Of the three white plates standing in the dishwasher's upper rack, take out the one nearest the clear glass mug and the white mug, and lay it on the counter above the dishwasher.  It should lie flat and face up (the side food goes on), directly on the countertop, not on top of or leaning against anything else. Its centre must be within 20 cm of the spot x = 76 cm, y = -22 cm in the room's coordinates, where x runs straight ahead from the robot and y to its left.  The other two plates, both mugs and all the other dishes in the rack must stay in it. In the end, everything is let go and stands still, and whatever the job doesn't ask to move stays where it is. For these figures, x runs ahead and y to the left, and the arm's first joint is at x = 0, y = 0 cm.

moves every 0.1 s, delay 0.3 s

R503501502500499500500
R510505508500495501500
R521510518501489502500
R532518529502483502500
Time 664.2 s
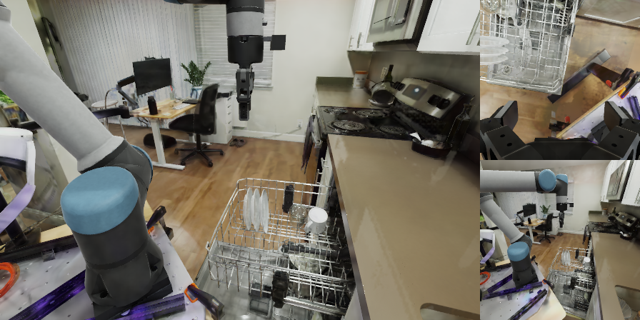C526 R501535380501600498492498400085

R541526539503478503500
R545537548503474503500
R547548558503470504500
R545560566503467504500
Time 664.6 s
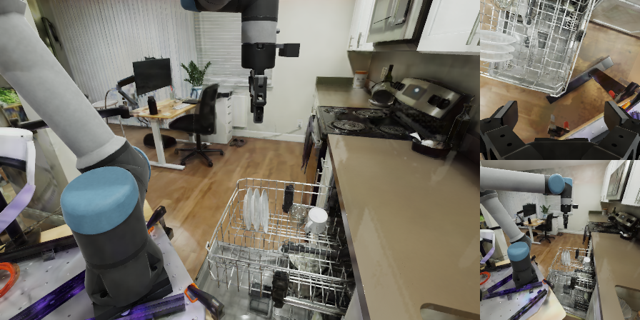C526 R510539388499600500507500400085

R541572572504465505500
R532583575504465505500
R523592576505465505500
R512598574505465504500
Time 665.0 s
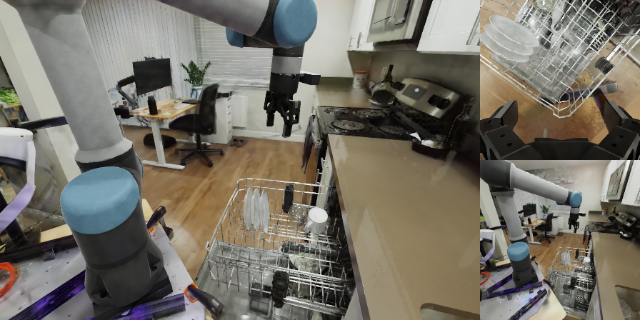C526 R525554406495600503538504408085

R501601570505466504500
R491601563504468504500
R484597554504472504500
R480588543504475504500
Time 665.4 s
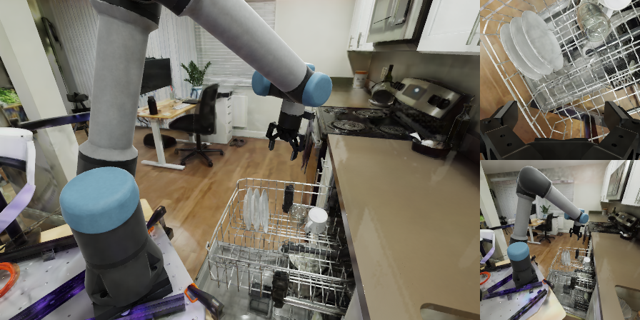C526 R535586433488599505574512434085

R479574533503480503500
R481556523502485502500
R487535514501491501500
R493516506501496501500
